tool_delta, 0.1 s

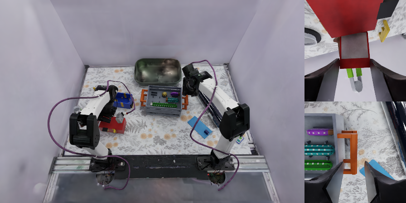R 208 815 569, 6 88 47, 99 -1 -10, 39. L -333 857 446, -37 92 -11, -18 -18 -97, 55. Camera 975, -1 84 54, 100 1 0

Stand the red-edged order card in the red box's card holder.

R500500500500500500499 L503501503497501500490
